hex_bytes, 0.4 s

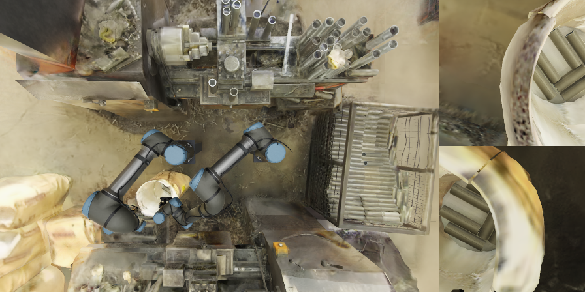R -389 1430 -520, 0 100 0, 100 0 -5, 87. L -708 1429 -589, 1 100 1, 93 -1 36, 87. Camera 2112, 1 100 -4, 100 -1 0

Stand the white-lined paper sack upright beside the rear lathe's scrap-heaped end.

8008037F18008008000008007FD7FA800800800002
